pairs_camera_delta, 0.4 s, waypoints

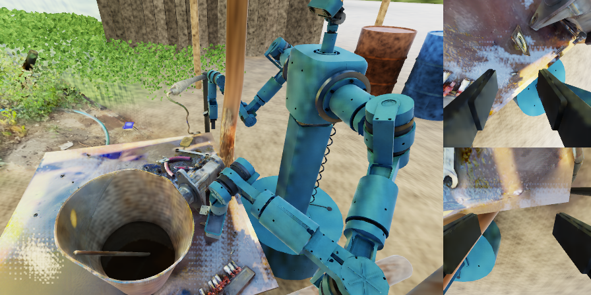R -55 -144 1455, -1 82 57, -12 -57 81, 72. L -12 236 795, -3 45 89, 24 -86 45, 40. Camera 835, 0 -83 -56

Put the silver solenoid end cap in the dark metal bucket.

R: position x=+0 y=+0 z=+0 | L: position x=-30 y=+61 z=+103 rotation rx=+14.4 ry=-13.6 rz=-15.2 grip=+1
